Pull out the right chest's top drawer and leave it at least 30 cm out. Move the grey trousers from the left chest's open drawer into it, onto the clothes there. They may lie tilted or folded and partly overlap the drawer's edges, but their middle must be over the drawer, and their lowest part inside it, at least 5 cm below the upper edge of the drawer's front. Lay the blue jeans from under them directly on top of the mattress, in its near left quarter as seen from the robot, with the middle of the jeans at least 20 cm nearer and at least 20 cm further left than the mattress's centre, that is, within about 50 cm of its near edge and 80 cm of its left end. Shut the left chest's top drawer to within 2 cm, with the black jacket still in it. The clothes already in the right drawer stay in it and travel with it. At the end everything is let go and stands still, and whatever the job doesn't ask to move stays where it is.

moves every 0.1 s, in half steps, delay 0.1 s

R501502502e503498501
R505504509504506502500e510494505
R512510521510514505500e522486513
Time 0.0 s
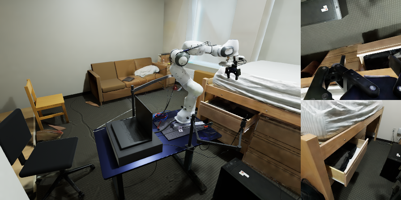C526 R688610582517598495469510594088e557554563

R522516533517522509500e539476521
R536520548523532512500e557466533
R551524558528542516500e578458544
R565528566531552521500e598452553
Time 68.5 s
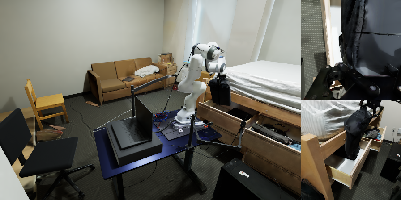C526 R709649668532591525572459556080e611545575

R519358489516502476490
R518332480520504471490
R517326471520506471490
R515328467517506471490
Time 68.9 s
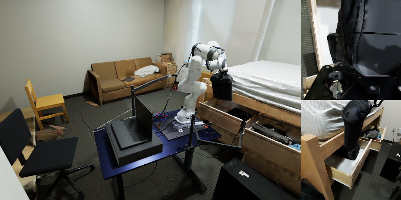C526 R713627669543583534567445550080e607545565

R517336471516508472490
R520340476515508470490
R526344484515508470490
R533346489514508468490e454500497
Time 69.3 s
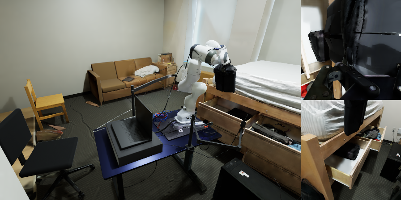C526 R717601666555572543559431542079e601547556

R540348497515508467490e462494514
R547348504516508465490
R554352512518508464490
R558354519519506463490
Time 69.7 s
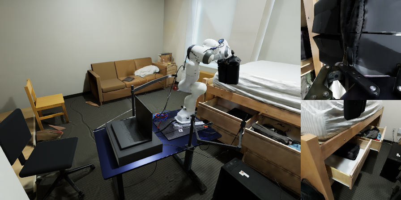C526 R721580665565560547549420534079e596547554

R573360528519508463490
R588368540518508464490
R597400551515508470490
R601430563509506476490
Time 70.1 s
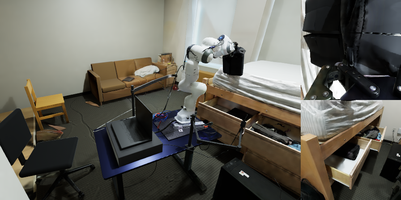C526 R730555666575539553533408521079e597546559

R602452569506506480490e557484622
R607472573506504482490e565490627
R609484576505504485490
R610494578502502487490
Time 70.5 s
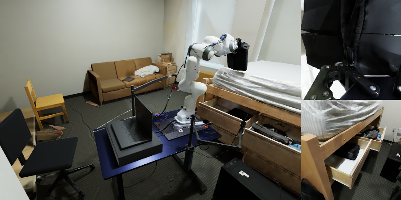C526 R741547673579531553527405516079e603544571

R613502579500502488490
R613506579500502488490
R608506582500502488490
R605506584499502487490
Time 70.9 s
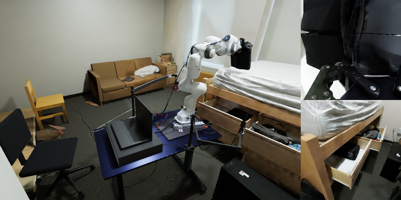C526 R754548681579529554525404513079e611545585

R605508584497502488490
R606510583497502488490
R612514577498502489490
R618520571499504491490
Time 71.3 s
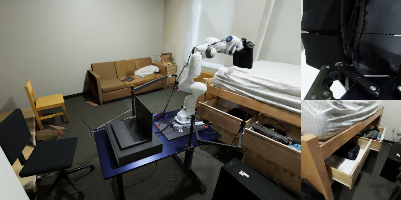C526 R763547690580526554522403513079e618549598

R622524566500504493490
R618542564
R614558564497502499490
R607568561
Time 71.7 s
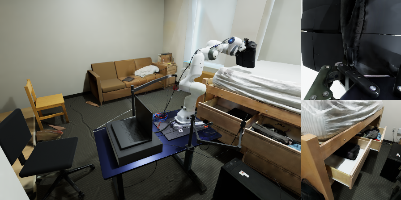C526 R775549698581523554519403513079e628556608

R591586550496500505490
R577600538495500508490
R557612521492502514490
R541620510488502519490
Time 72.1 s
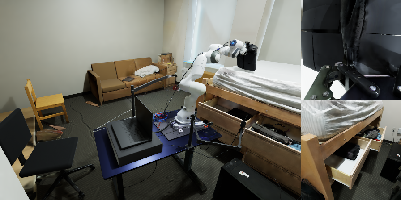C526 R785560705581526553521403516079e637565615

R521622496486502527490
R510628485481502535490
R498632473477504540490
R488640465473504544490
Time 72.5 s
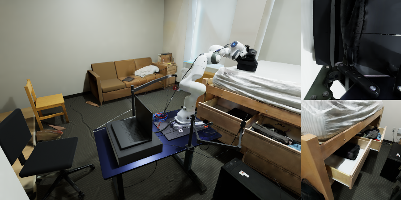C526 R785570706577536552529407522079e639566616

R480642459470504546490
R472642454469504549490
R468640451466506551490
R469636449466506551490
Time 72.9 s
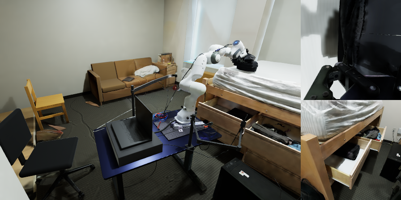C526 R782584704567557547547418533079e638566616

R480608456472508538490
R487596459474508534490
R493590462475508532490
R496590463475508532490
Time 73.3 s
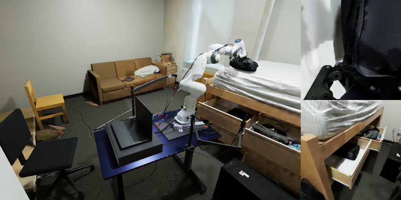C526 R775595700553575539562434543079e638565615

R506582468478508525490
R512580469480508521490
R516580472481508519490
R514580473483508518490
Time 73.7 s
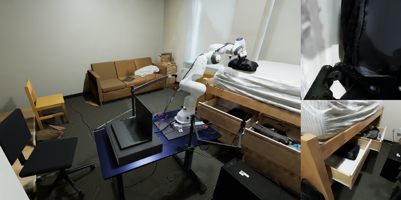C526 R773599697546582534567442546079e640567616

R514578473482508516490
R512578474482508516490
R512578474483508518490
R515576475484508517490
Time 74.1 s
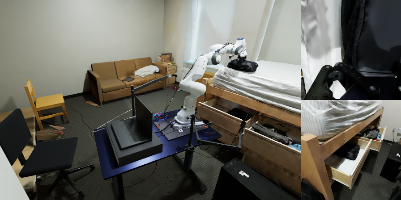C526 R771601696542585531570448549079e642569616

R518572475487508513514
R520568479487508510508
R518566480489508509508
R518564480489508509500
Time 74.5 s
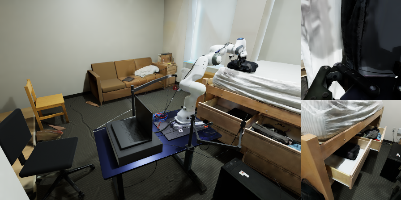C526 R771602696540587530571450550087e643570617

R517562478489508509500
R517562478489508509500
R518556480491506505500
R515540486495504503500
